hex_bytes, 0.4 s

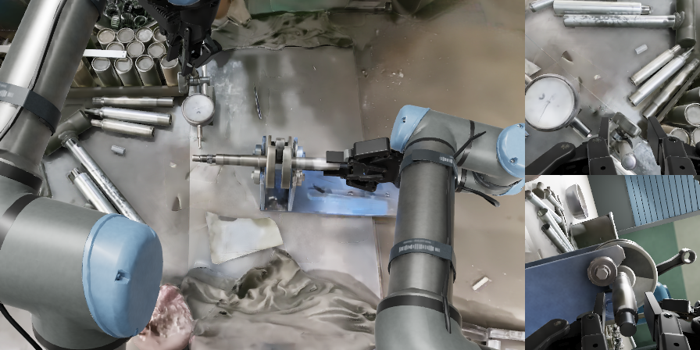R 128 854 301, -100 1 6, 0 -97 24, 35. L -137 815 477, -29 91 -28, -69 0 73, 35. Camera 1048, 1 95 31, 100 -1 0

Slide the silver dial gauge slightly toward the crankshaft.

7F87FA7178008008009987A480082680080080098C
